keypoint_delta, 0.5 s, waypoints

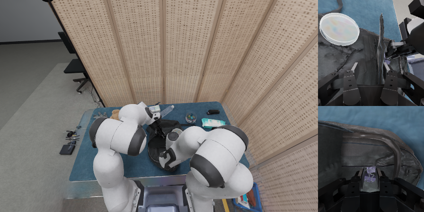R 64 1041 356, 0 100 0, 2 0 -100, 23. L -4 955 488, 53 75 -38, -6 -42 -91, 44. Camera 1091, -3 77 64, 100 3 0

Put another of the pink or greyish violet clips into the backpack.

R501423507500501484500499501 L500500500500497496501501504
